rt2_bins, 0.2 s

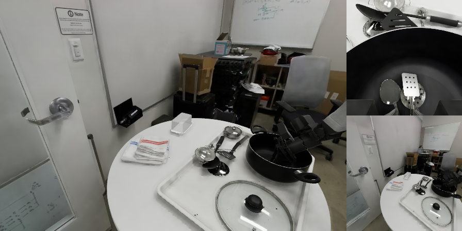R 433 -149 41, 66 32 -68, 43 -90 -2, 27. Camera 346 590 579, 62 -64 -46, -71 -70 1

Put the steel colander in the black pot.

0 128 127 141 128 127 128 163
